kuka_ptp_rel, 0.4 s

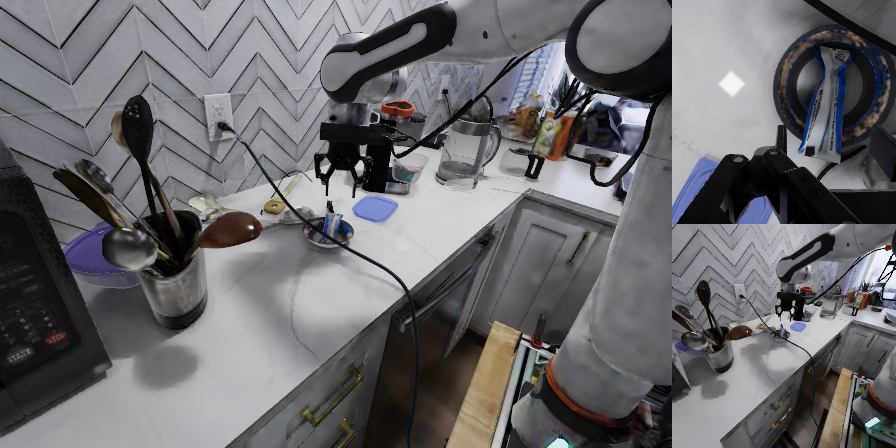R joints -8 8 -6 -106 7 111 38, 570 -107 122, -7 12 -99, 81 58 1, 63. Camera 167 512 476, 47 -72 -52, -81 -58 7

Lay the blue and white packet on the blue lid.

PTP_REL {A1 0.08, A2 0.66, A3 0.05, A4 0.82, A5 0.34, A6 -0.16, A7 1.34}
GRIP(60.3)
